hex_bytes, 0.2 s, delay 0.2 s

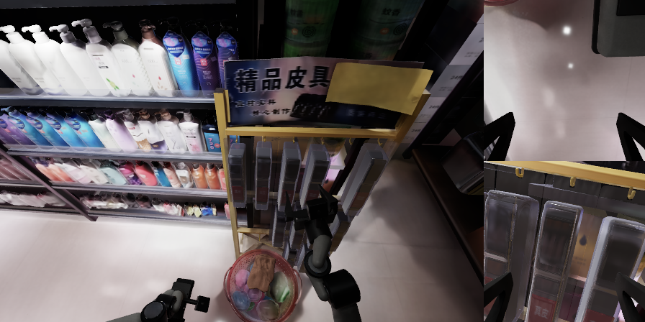R 150 537 326, -14 -4 99, 98 -16 14, 89. L -252 952 113, 1 100 0, -15 0 -99, 90. Base. Camera 1511, -3 77 64, 100 4 0

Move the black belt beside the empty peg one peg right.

8158CC7C278A83088B031800800800800800800010800800800
